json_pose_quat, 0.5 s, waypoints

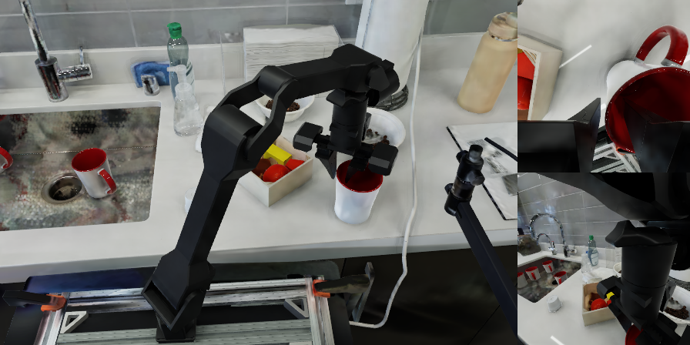R 249 -309 93, -3 -3 -100, -49 -87 5, 23. Camera -347 -120 719, 70 -3 -71, -4 -100 0
{"arm": {"position": [0.249, -0.309, 0.093], "rotation": [0.021, 0.966, -0.256, -0.012], "gripper": 0.023}}

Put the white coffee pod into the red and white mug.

{"arm": {"position": [0.249, -0.280, 0.147], "rotation": [0.029, 0.964, -0.264, 0.005], "gripper": 0.034}}
